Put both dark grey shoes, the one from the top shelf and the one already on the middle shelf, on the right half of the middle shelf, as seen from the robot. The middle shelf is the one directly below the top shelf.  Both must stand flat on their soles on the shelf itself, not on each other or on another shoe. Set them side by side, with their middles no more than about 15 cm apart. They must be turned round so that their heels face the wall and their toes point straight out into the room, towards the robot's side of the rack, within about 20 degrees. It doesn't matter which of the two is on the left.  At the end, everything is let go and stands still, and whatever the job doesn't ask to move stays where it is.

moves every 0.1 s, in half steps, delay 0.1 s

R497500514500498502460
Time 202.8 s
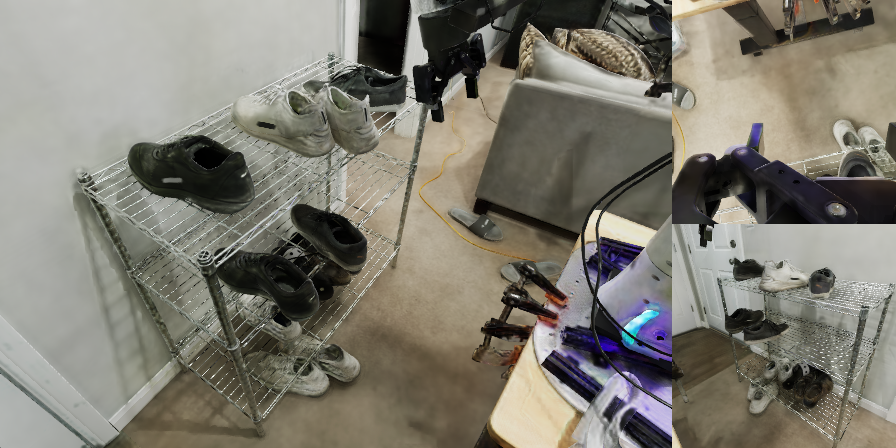C542 R553582411532594489425518436088e630487358

R495500530502496504460
R491498559501492508464
R489496585503490510474
R487496601503488510483
R487496609503488510493
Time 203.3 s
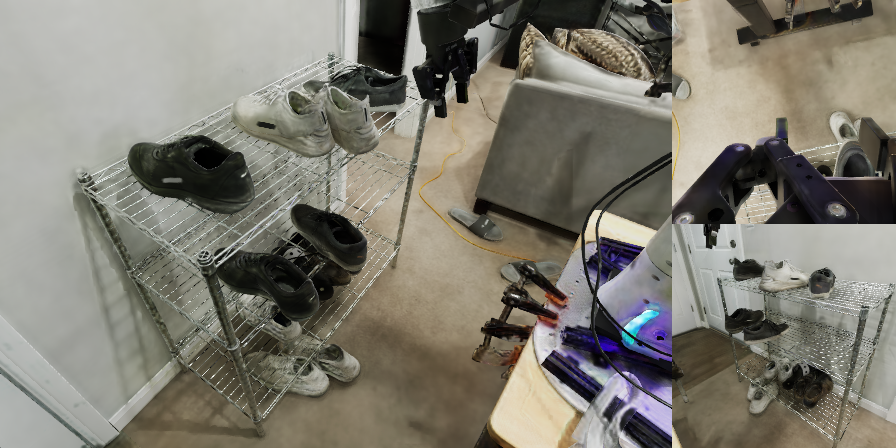C542 R552582417528596491426515434052e630487359

R485498611503486510500
R482498613505486510500
R486498591505488506500
R486496591505488506500
R484496595505486508500
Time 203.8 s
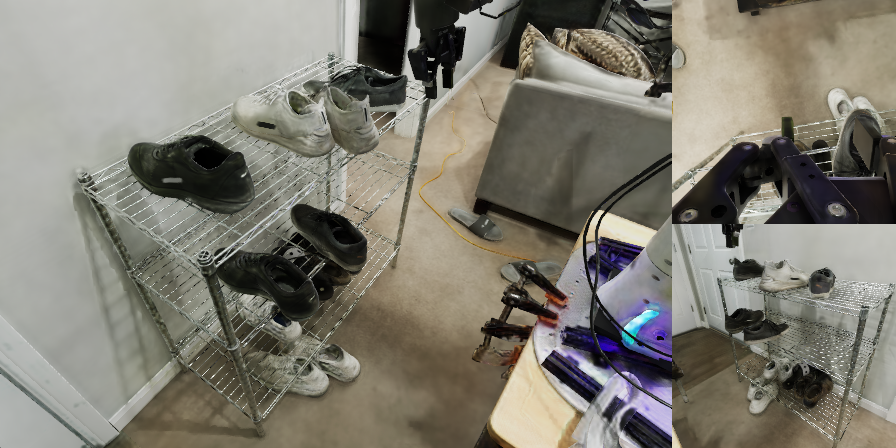C542 R549582434521597494429511430048e626488365

R483494605505486508500
R488496591503488506500
R488498595503488506500
R486500599505486508500
R483500607505486510500
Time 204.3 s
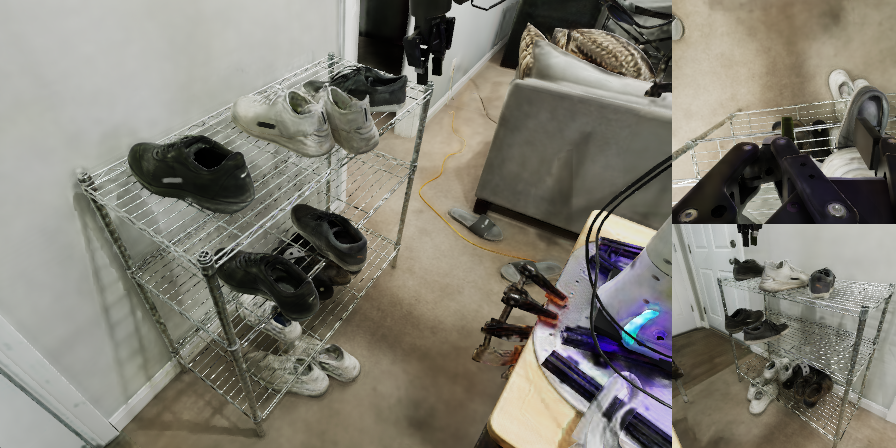C542 R547582449516599497433508426048e622490371

R486500589503488508500
R486502591503488508500
R482504593503488510500
R479504601503486512500
R481504585501490510500
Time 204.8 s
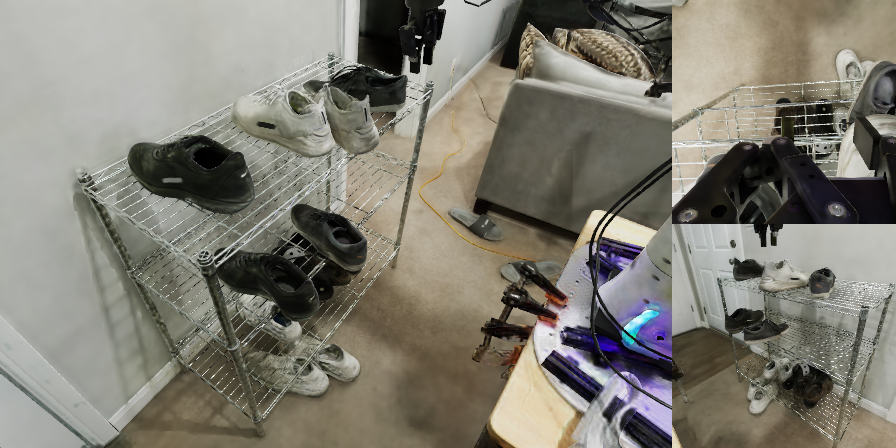C542 R545582465510599501438508422048e618492377

R479506587499490512500
R476508590501488512500
R476508600501486514500
R479508585501490512500
R479510587501490512500
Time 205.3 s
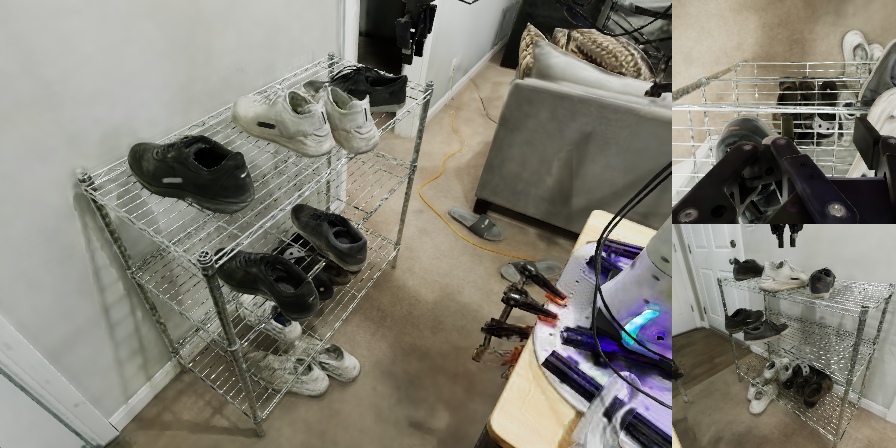C542 R543583480505600504443506418048e614497385

R476510590501488514500
R474508600501486516500
R479508587501488512500
R479508589501490512500
R477508586501490512500
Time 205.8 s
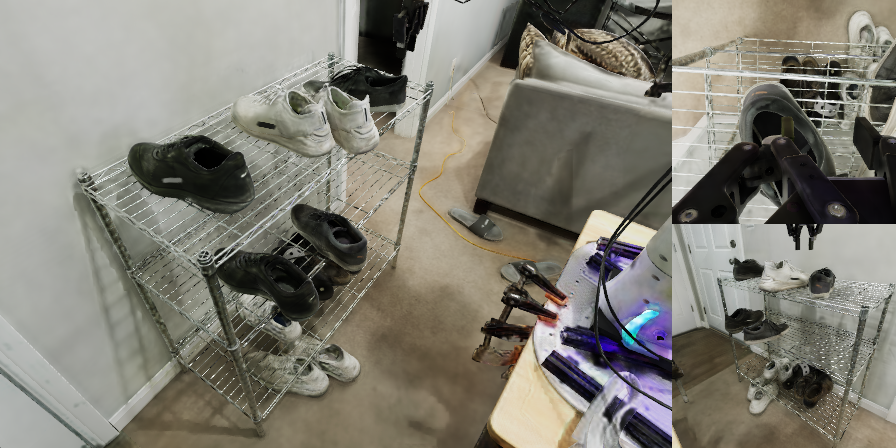C542 R541585495498600505448503415048e611502394

R475508582501490512500
R480506577501490512500
R481506565501490510500
R484504547499492508500
R485502537499494508500
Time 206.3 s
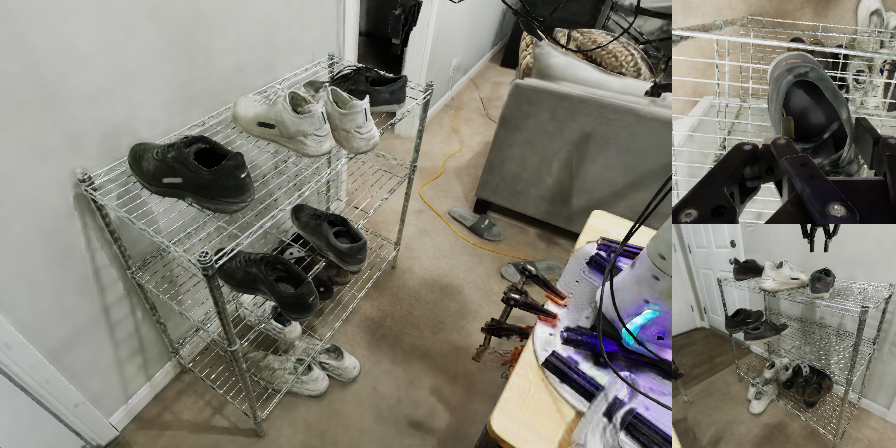C542 R539587507493600507452503413048e608509402

R485500531497494508500
R488500527497494508500
R490500525498494506500
R490500523498494506500
R490500521496494506500
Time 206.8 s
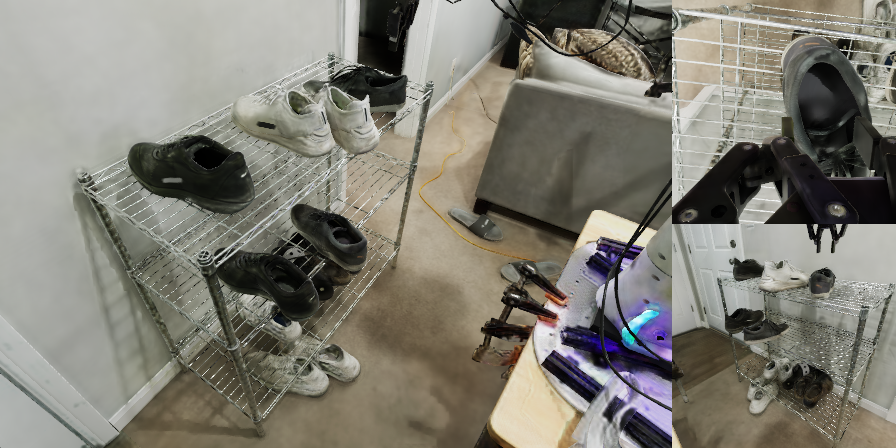C542 R537587513491599508453503412048e607512405

R491500517496494506500
R493500511496496506500
R495500508496496506500
R496498502496496504500
R496498500496496504500
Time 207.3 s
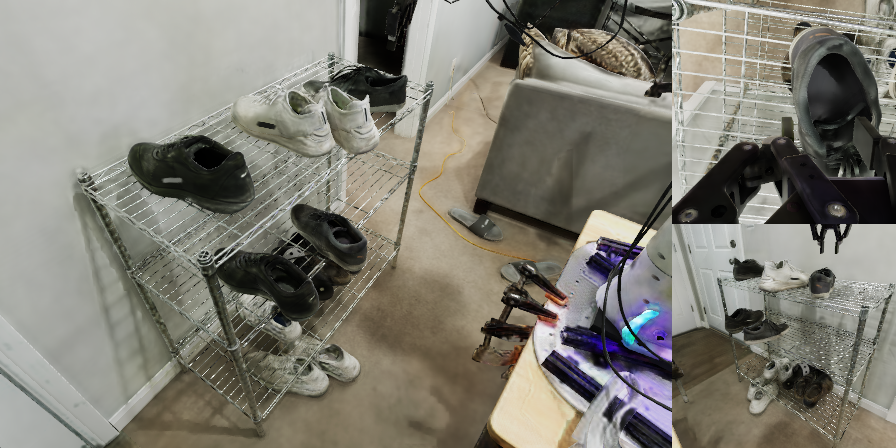C542 R537588516489599508454503411048e606515407

R496498498496498504500
R496498498496498504500
hold
hold
hold
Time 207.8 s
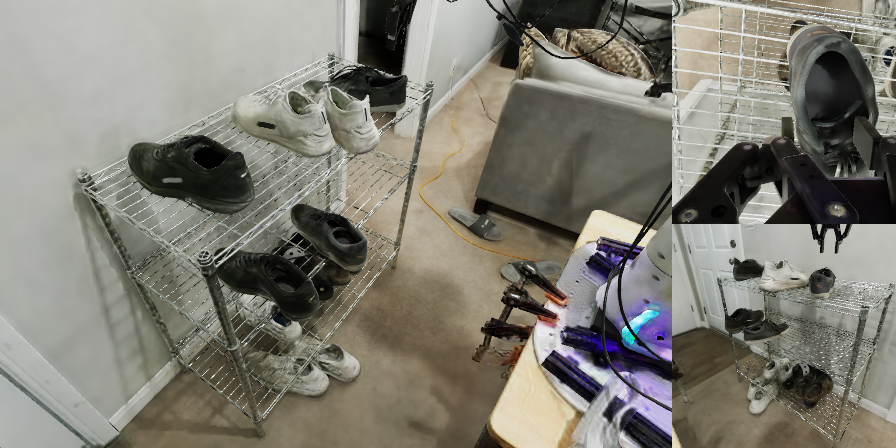C542 R536587516488599507455501411048e606515408

hold
hold
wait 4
R500508502500498500500
R496518506500496500500
R489542513500490500500
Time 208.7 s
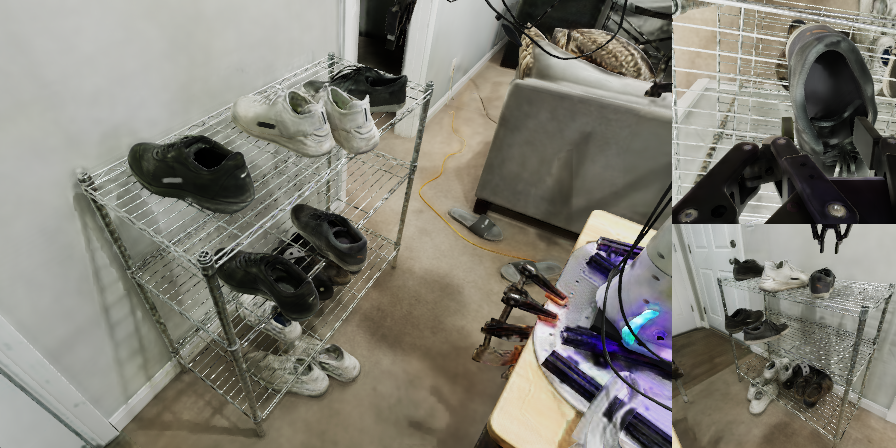C542 R536588516487599506456500410048e606516409

R482562523500484500500
R478578528500482500500
R475586534502482502500
R475584534504488502500
R477578530504492502500
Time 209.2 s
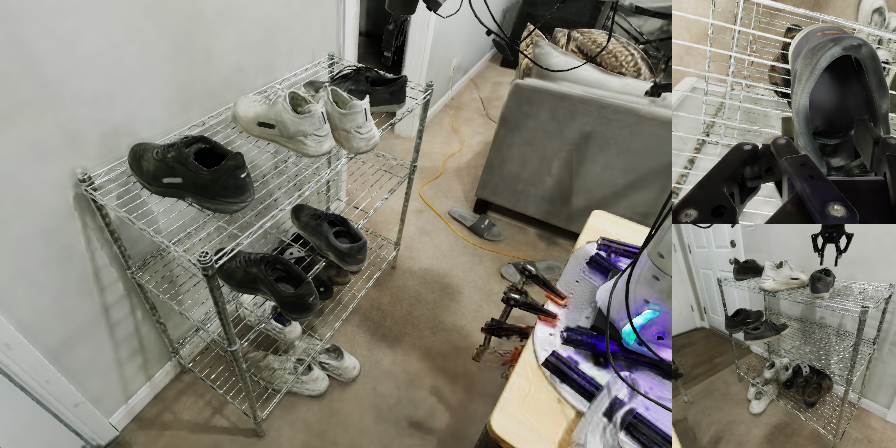C542 R534599517488599503464498407048e604522413

R480570524504496502500
R480564520506498502500
R483552517506498502500
R487542515506498502500
R491524511
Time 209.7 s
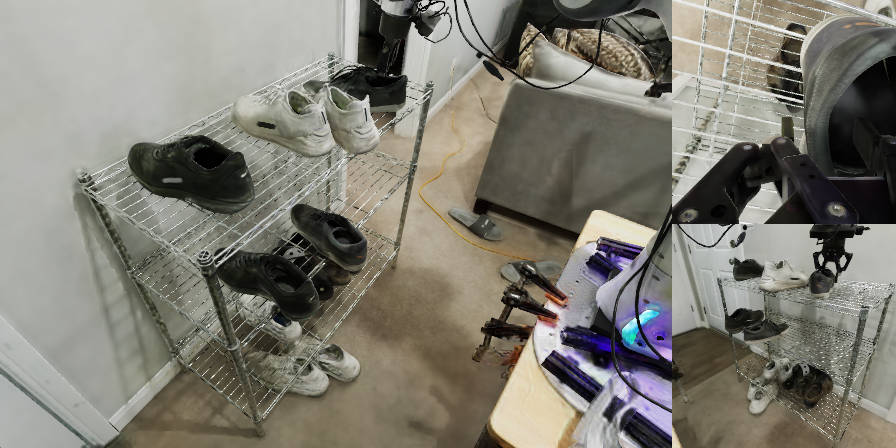C542 R531613519488599502466498406048e602529416

R493510511
R493500509506500502460
R493498509506500502460
R495498508504500502460
R495498508504500500465
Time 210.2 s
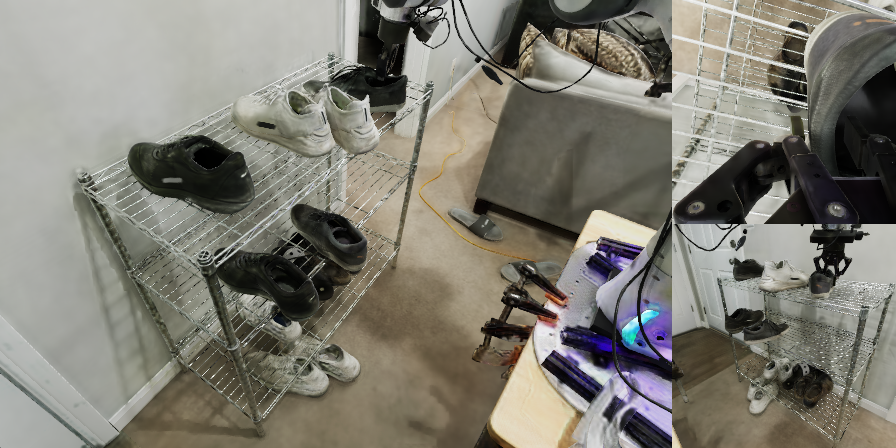C542 R531615520487599503467498406030e602530417

R496500506504500500475
R498500504502500500484
R500502504502500500491
R500500504502500500491
R500500504502500500491
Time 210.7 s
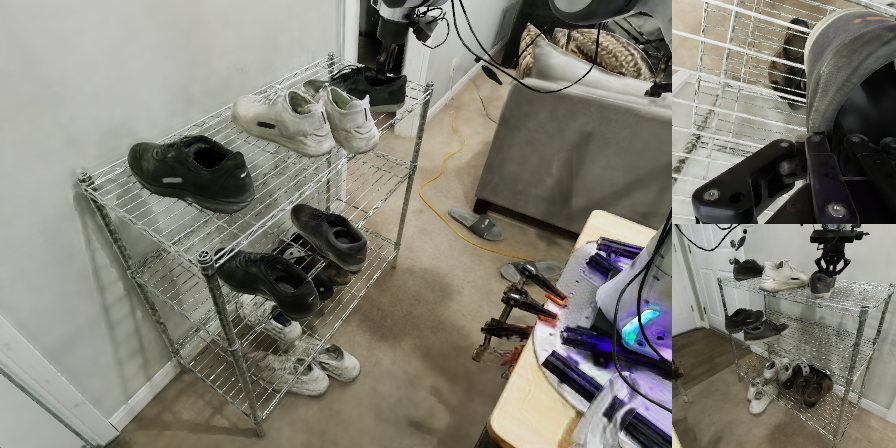C542 R530615520487599503467499406009e602530417

hold
hold
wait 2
R504494502
R506488504
R509470509
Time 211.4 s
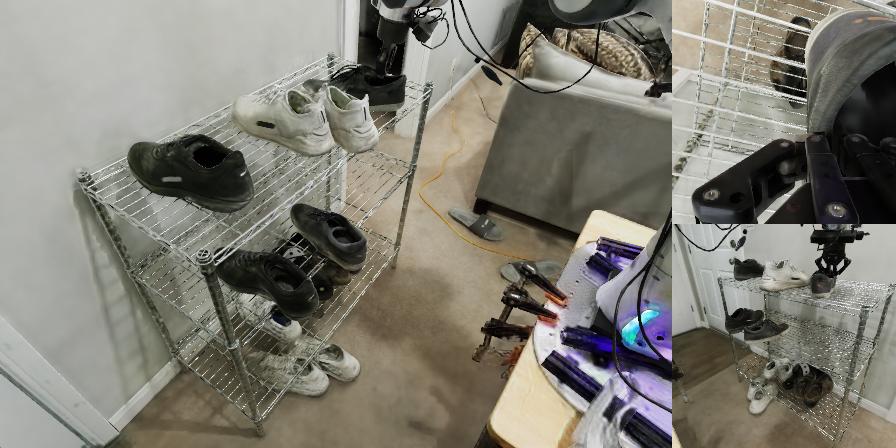C542 R530615521486599504467500406009e602530417

R511452513
R511442513
R513440509
R512454499
R510468495496498496491
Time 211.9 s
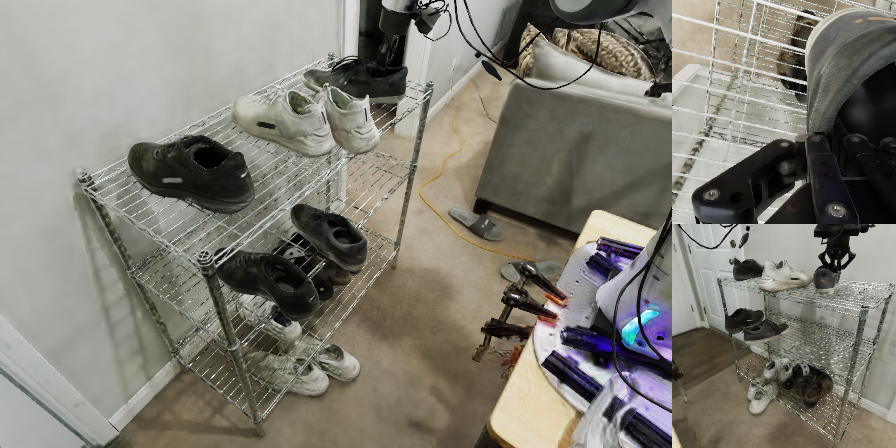C542 R531610524485599506466501406009e602530417

R509480489494498496491
R507484487494498496491
R507484489494498496491
R507484489496498496491
R507486491
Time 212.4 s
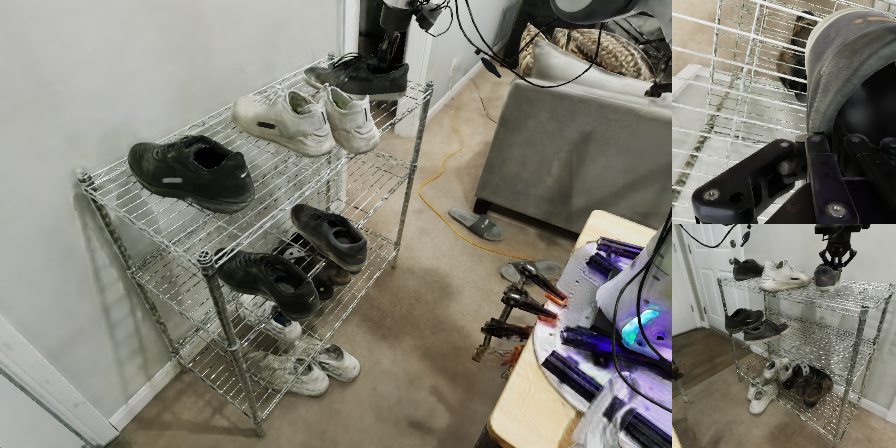C542 R531608524486599506466501406009e603530418

R504490494
R502494494
R502496496
hold
hold
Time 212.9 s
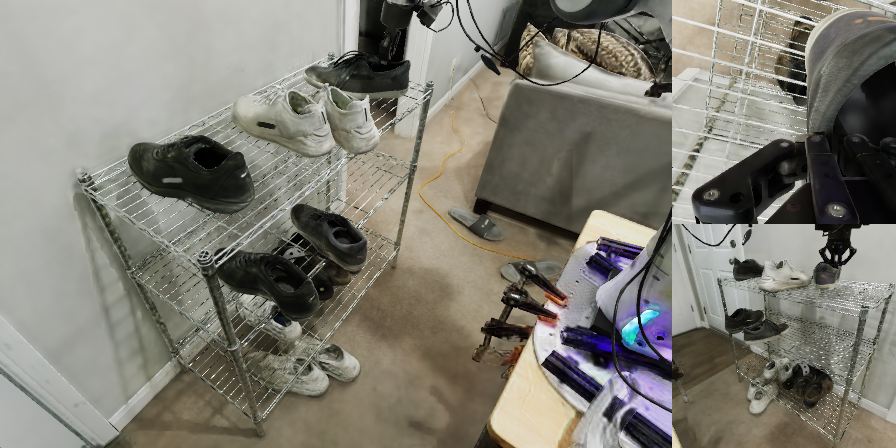C542 R532606524487599505467500406009e602530417

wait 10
R498500496498508500491
R499500494498514500491
R497500490498534500491
R493498485498552500491
R491496485498568500491
R491496487500576500491
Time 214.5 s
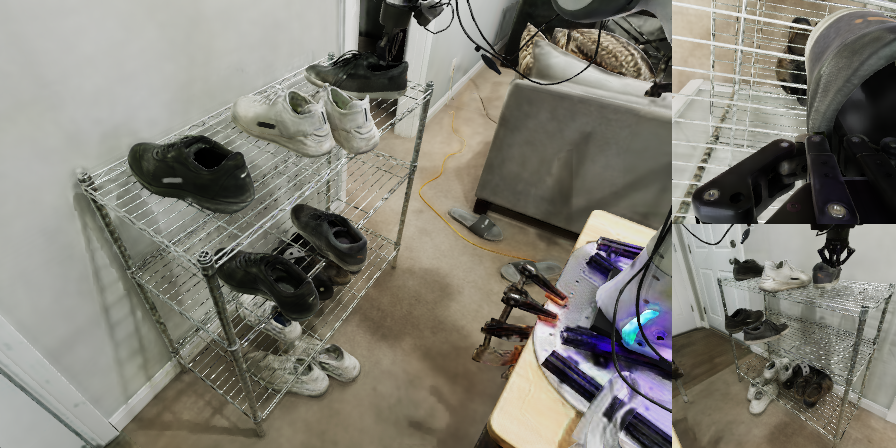C542 R531606522488599505454499411009e602529416

R491496487502578500491
R491498489502580500491
R491498489502580502491
R491498489502582502491
R491496489502582502491
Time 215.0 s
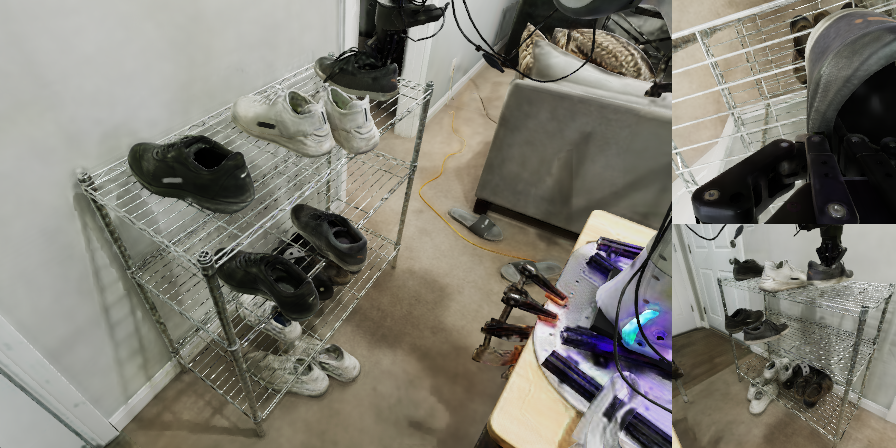C542 R530606518493599508419499442009e599526412

R489496491502582502491
R487496491502580502491
R487496489502580504491
R487498487500580504491
R489498483500582502491
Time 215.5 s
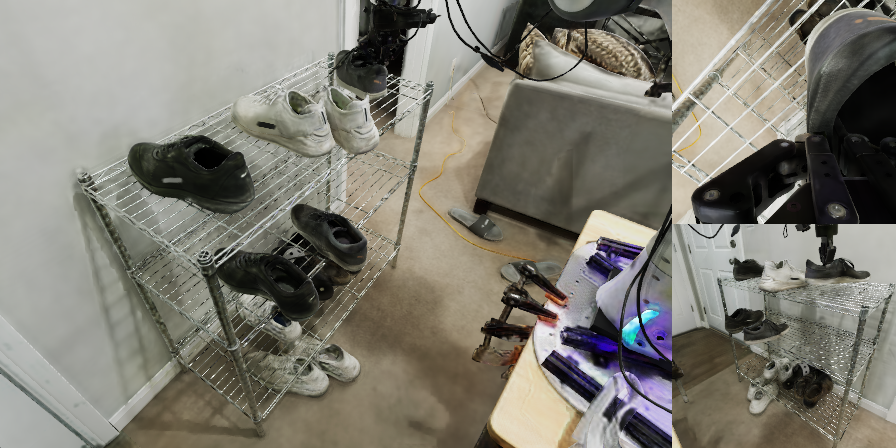C542 R528605516498599511401500486009e596525409

R488498481498582502491
R486498481498580504491
R481500482498580504491
R481500484498580504491
R479502486498580502491
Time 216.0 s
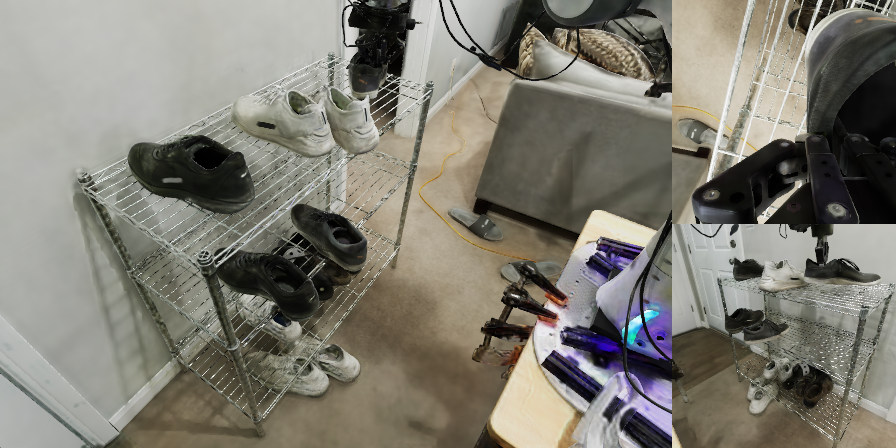C542 R528605512503599510406500534009e593525406

R477504490500580502491
R474506494500580502491
R472510494500578502491
R470512494500578500491
R470514494500578500491
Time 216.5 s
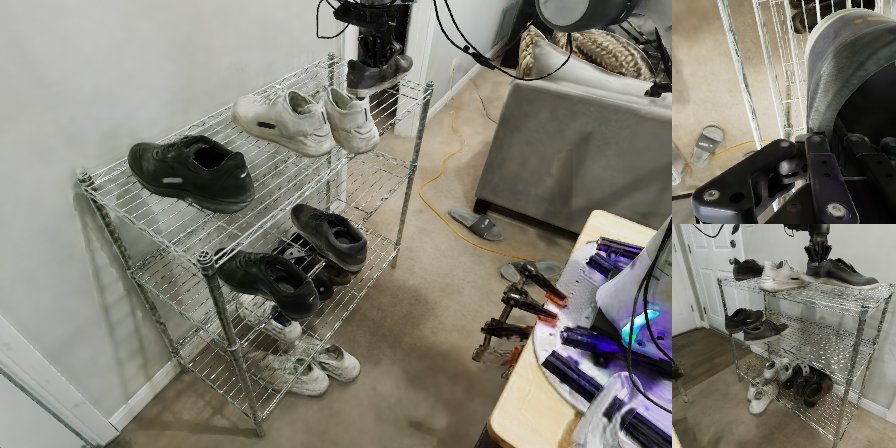C542 R527604508507600506433500575009e591526405

R468514493502578500491
R468514493502578500491
R469512491500578500491
R469512491500578500491
R468518493500568500491
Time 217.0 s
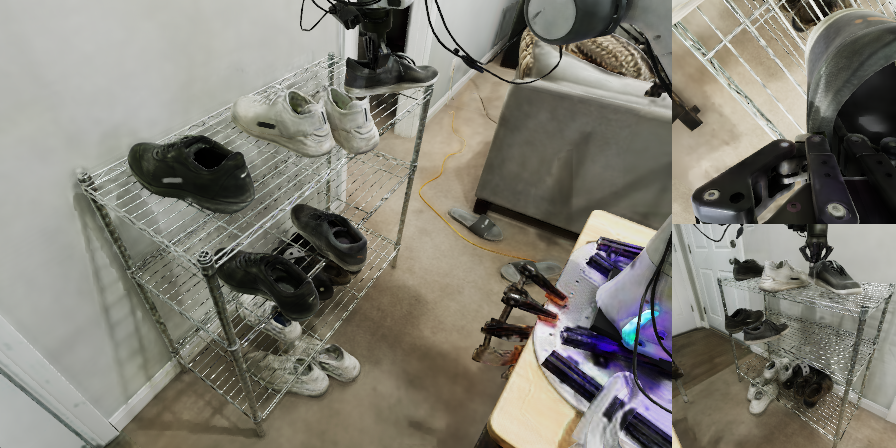C542 R526605505509600501476501597009e588529406

R470524495500560498491
R470538499500542498491
R470548503502526498491
R471550506502514500491
R473546508502508500491
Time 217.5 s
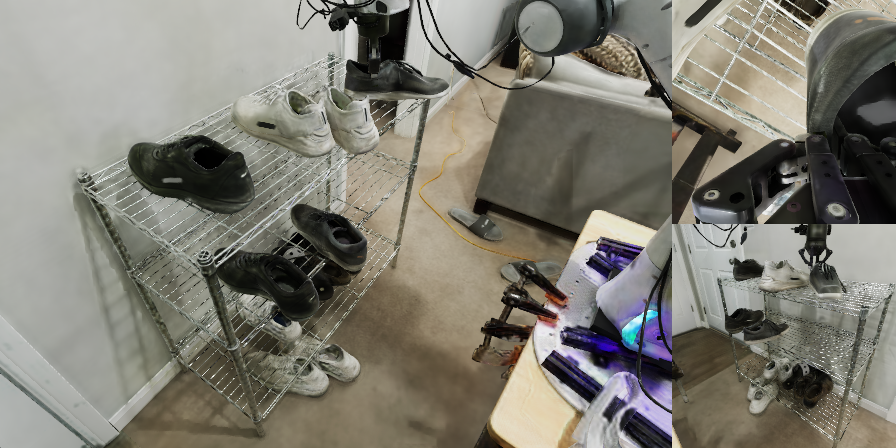C542 R524609503510600497505502600009e587533407

R473532510504506502491
R473520512504506502491
R473512510504504502491
R473510510504504502491
R475510508
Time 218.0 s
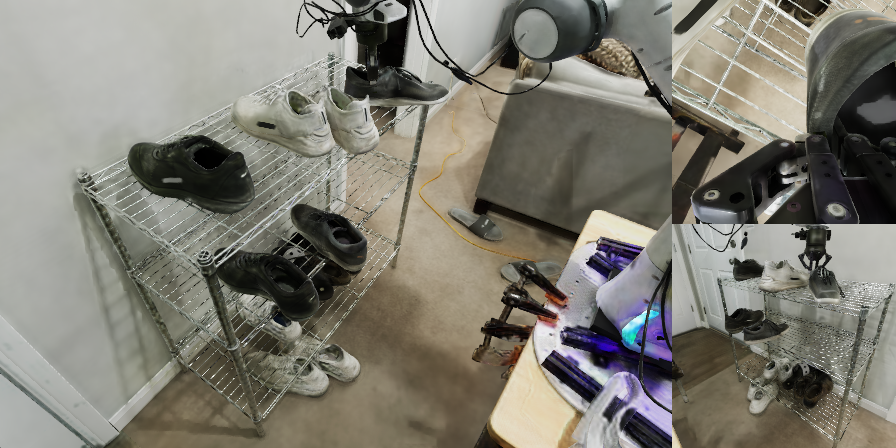C542 R524612503510599497506502600009e586535408

R475512508
R479512506
R483506507
R490500503
R494494501
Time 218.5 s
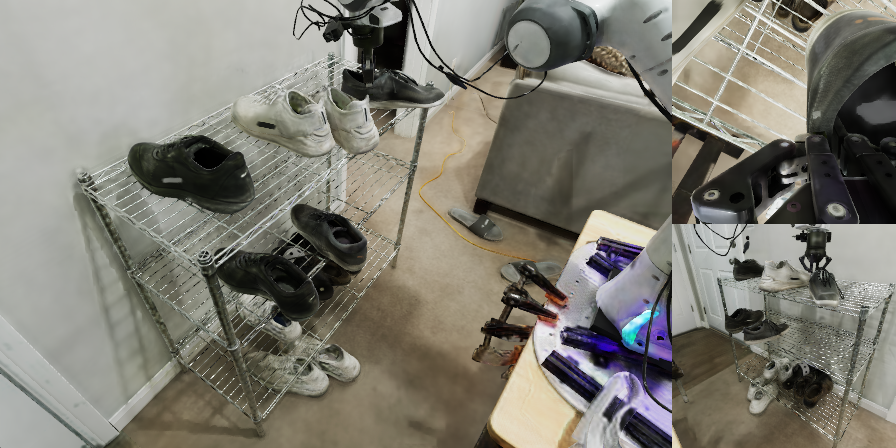C542 R521614504509600498508501600009e585538408

R500494500
R504494498
R506496497
R506498497
R504500496
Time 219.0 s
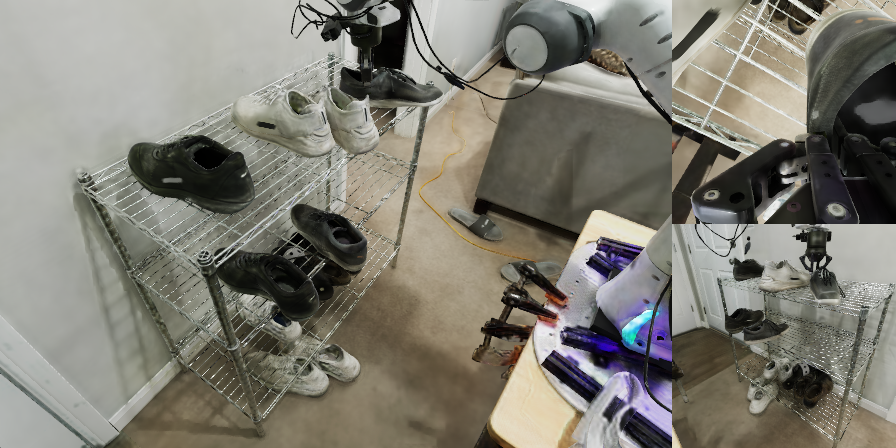C542 R520614505509600499508500600009e585539409

R502498496
hold
hold
R502498498500500502532
R502498498500500502532
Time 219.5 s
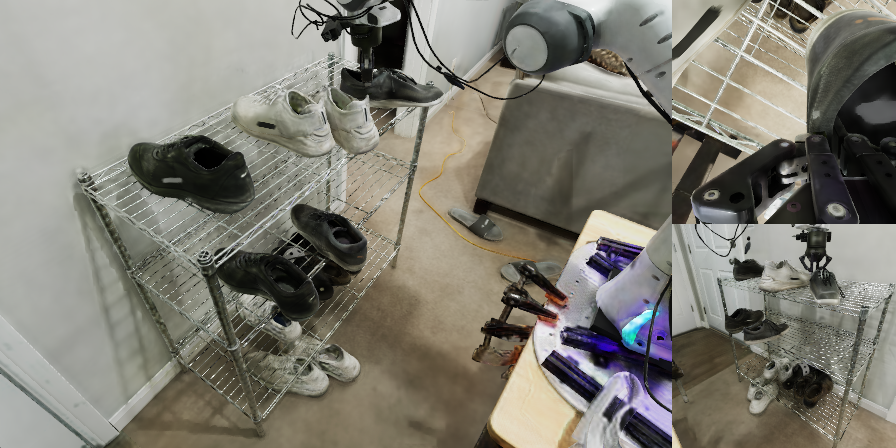C542 R521614505510600499508501600010e585539409

R500498498500500502531
R502502498498500500522
R502508496498500500513
R502510496
R500510496
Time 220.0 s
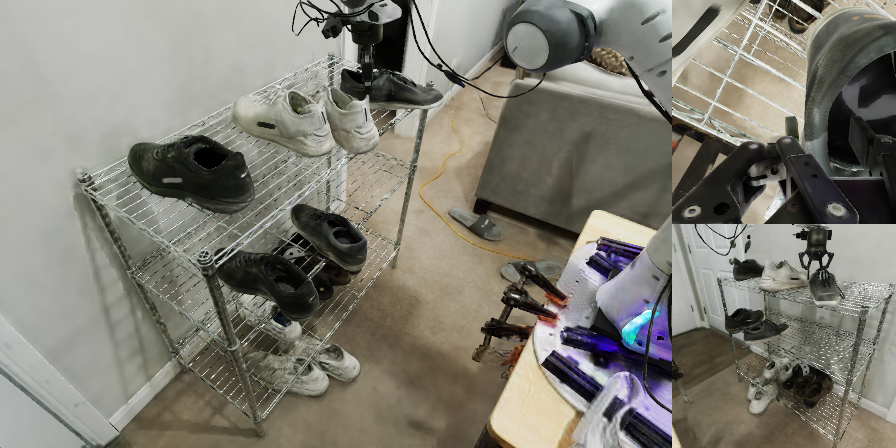C542 R521612505509600499508501600042e585539409

R498508496
R496506498
R496504498
hold
hold
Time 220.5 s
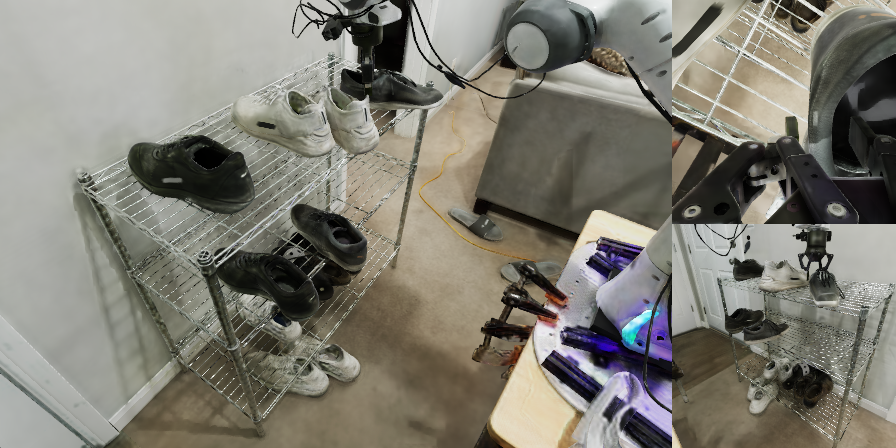C542 R521613504509600498508501600042e585538409

hold
R502488502
R502476502502500504500
R506442502501498506500
R510410503503496510500
R528396502502486518540
R546396498502476522540
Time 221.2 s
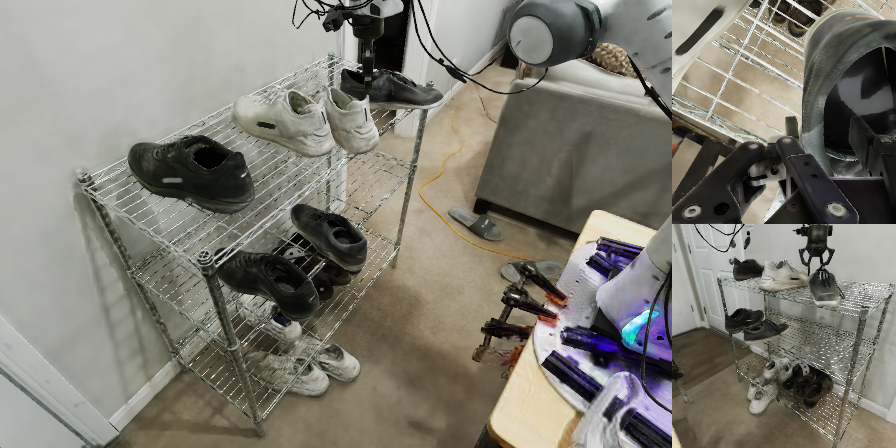C542 R521607505507600500507500600044e587535408

R574422498501460530540
R593448494499446536533
R609472489499436540524
R620482486500430542515
R622486484502426544506
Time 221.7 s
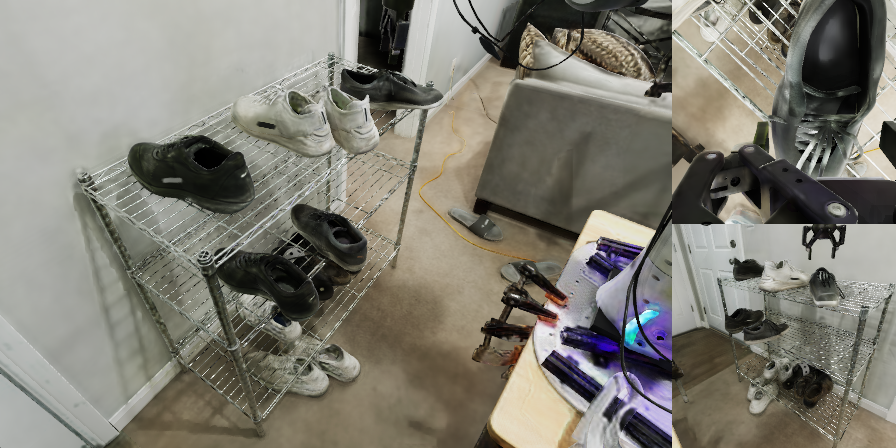C542 R534594510488599500479497598085e598517403

R620484484506424545500
R617482488508424545500
R615480494510424545500
R611482497510426545500
R608484499510428547500
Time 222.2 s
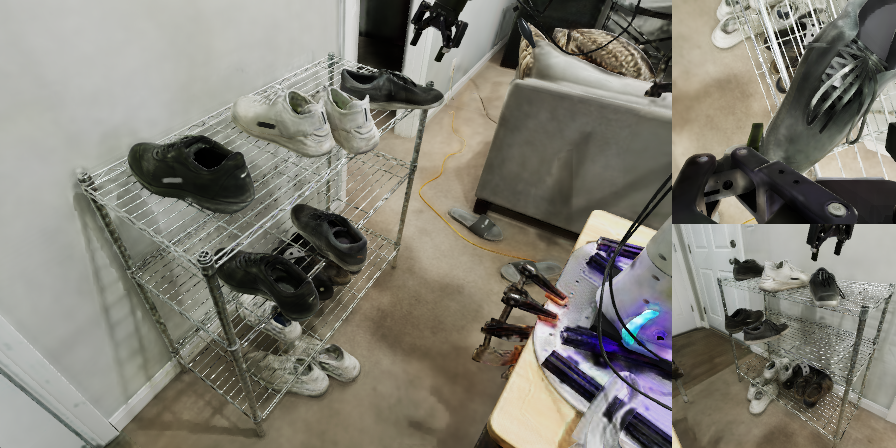C542 R557592510464593490439484577088e614507403

R596494504514436549500
R586504509520444552500
R567522514525458556500
R555538517531466561500
R541556517535478565500
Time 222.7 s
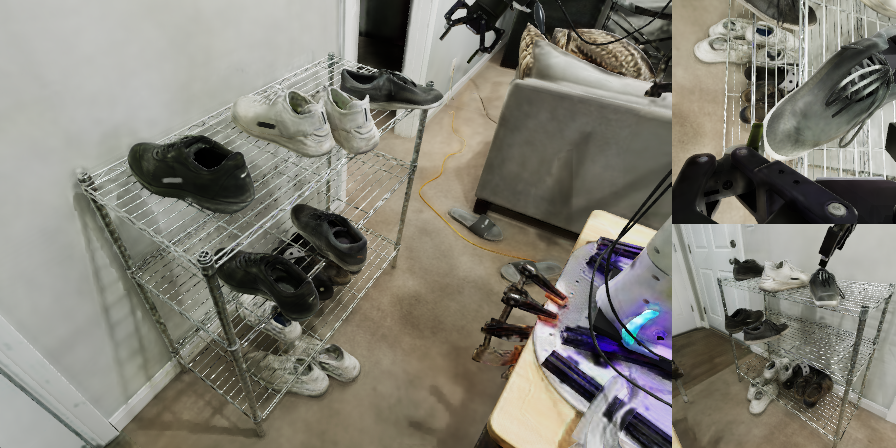C542 R574591511440578482425454548088e626507408

R533568517536488569500
R529574518538494571500
R528576522540498574500
R528576522540500574500
R528574524540502576500
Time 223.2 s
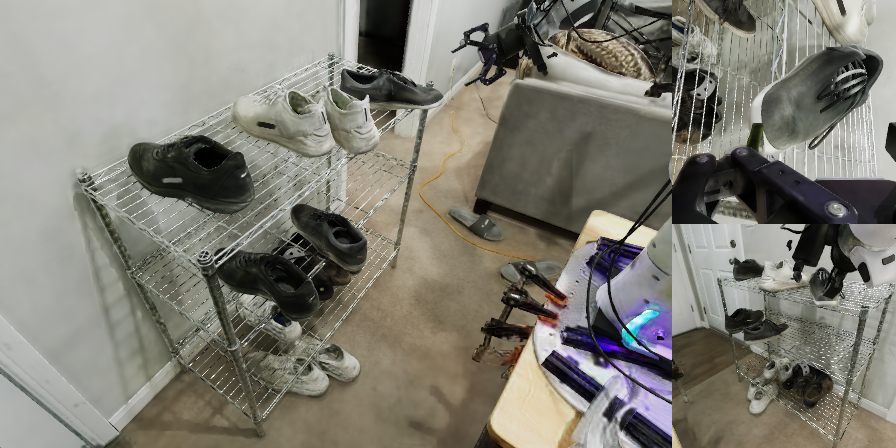C542 R578603512412546490454416528088e635513415

R530574527540502576500
R530574531540502576500
R529566535535502565500
R525556536530502553500
R519538534521500534500
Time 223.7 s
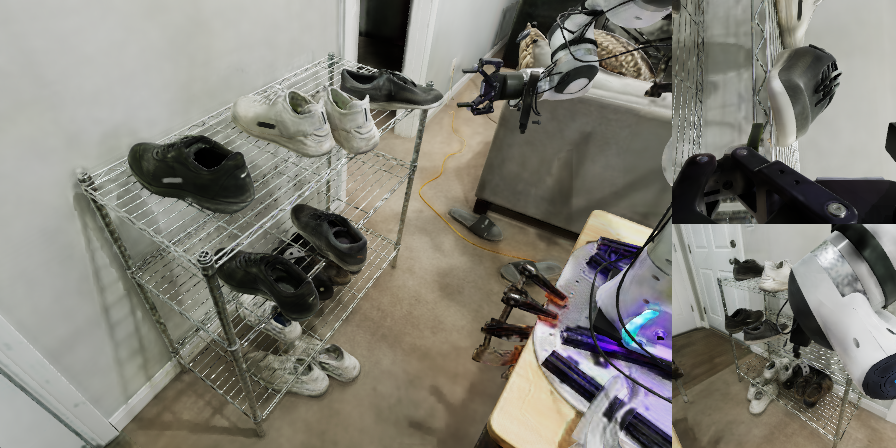C542 R582615513400502497498400508088e646530427

R514522529515500517500
R510508525509500507500
R508502519506500501500
R509502515
R511508511
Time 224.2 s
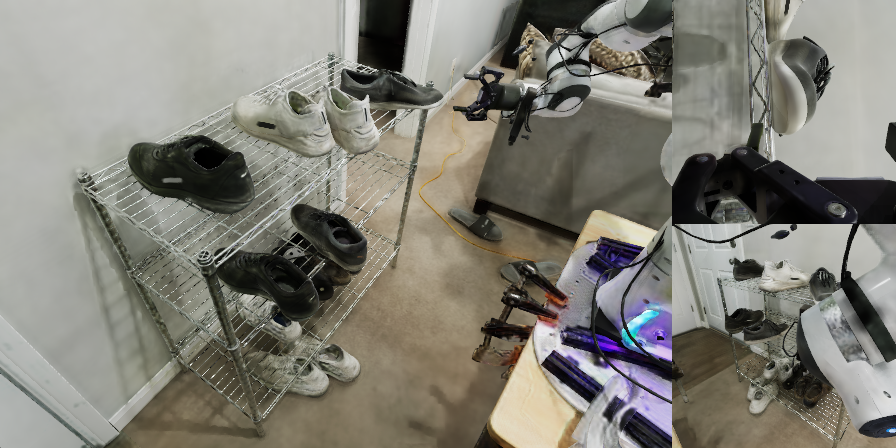C542 R583617516400491497509400501088e650541432

R511512507
R510514503
R508514501
R504508498
hold
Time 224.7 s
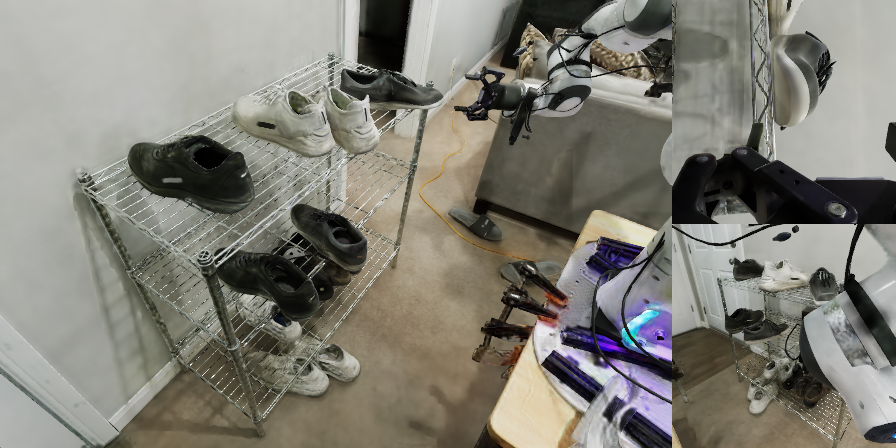C542 R584618517400491497509400501088e650542432

hold
hold
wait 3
R490500497
R482502495
R463502491500502502500
